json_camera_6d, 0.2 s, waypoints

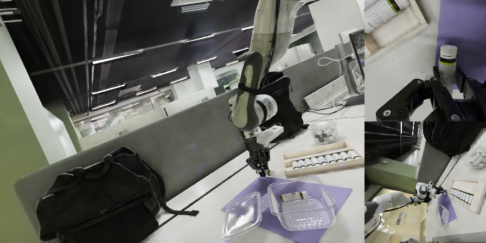R 347 213 797, 37 93 8, -78 35 -52, 23. Camera 411, -37 -92 -6
{"arm": {"position": [0.347, 0.213, 0.797], "rotation": [0.510, -0.131, -0.850, -0.778, 0.351, -0.521], "gripper": 0.023}}

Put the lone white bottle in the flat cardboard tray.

{"arm": {"position": [0.387, 0.149, 0.790], "rotation": [0.608, -0.195, -0.769, -0.699, 0.328, -0.636], "gripper": 0.000}}
